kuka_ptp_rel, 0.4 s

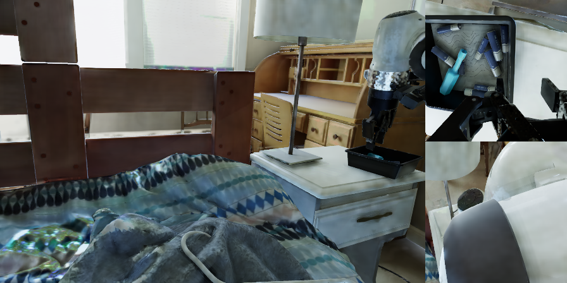R joints -23 22 -5 -135 -39 163 22, 470 -249 172, 5 -25 -97, 22 95 -24, 47. Camera 296 676 374, 63 -74 -26, -75 -66 4

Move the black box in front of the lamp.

PTP_REL {A1 0.12, A2 -0.06, A3 -0.14, A4 -0.16, A5 -0.64, A6 0.30, A7 0.52}
GRIP(47.8)
